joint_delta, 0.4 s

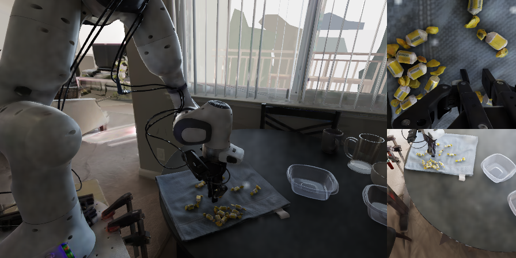R joints 25 26 -23 -141 37 161 -21, 458 -31 27, -1 1 -100, 17 98 1, 25. Camera 55 -508 557, 51 76 -40, 83 -55 0

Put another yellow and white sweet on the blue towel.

R490525516512516518492499
